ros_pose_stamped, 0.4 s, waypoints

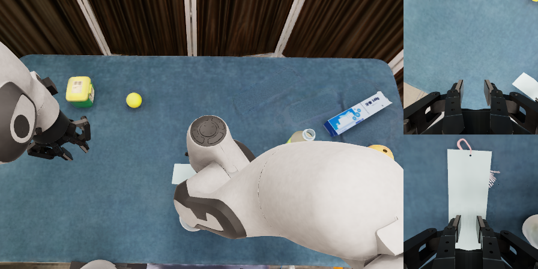R 337 -18 51, 0 -1 -100, -100 1 0, 23. L 313 292 243, -10 -7 -99, 59 -81 0, 31. Camera 137 -21 859, 37 3 -93, 10 -99 0
right_pose: {position: {x: 0.3367, y: -0.0175, z: 0.0506}, orientation: {x: 0.704, y: -0.710, z: 0.002, w: 0.005}}
right_gripper: {position: 0.0232}
left_pose: {position: {x: 0.3127, y: 0.2915, z: 0.2433}, orientation: {x: 0.948, y: 0.311, z: -0.057, w: 0.018}}
left_gripper: {position: 0.0313}

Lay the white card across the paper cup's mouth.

right_pose: {position: {x: 0.3383, y: -0.0192, z: 0.0108}, orientation: {x: 0.703, y: -0.711, z: -0.002, w: 0.002}}
right_gripper: {position: 0.0821}
left_pose: {position: {x: 0.3125, y: 0.2916, z: 0.2432}, orientation: {x: 0.948, y: 0.312, z: -0.057, w: 0.018}}
left_gripper: {position: 0.0315}
